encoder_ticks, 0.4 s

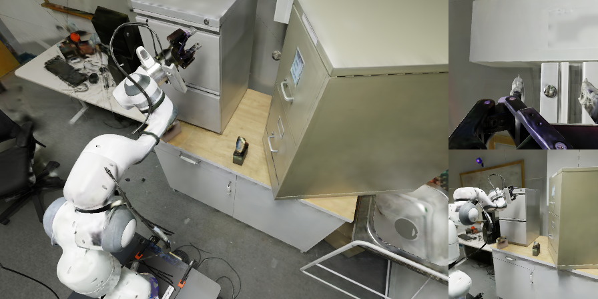R joints 6 5 10 -85 -118 142 27, 748 123 653, 91 -31 29, 31 2 -95, 60. Camera 108 -355 1104, 50 28 -82, 50 -87 0
2122,2100,2167,1086,706,3660,2357,60

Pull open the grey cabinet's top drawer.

2122,2143,2169,1143,707,3679,2351,60
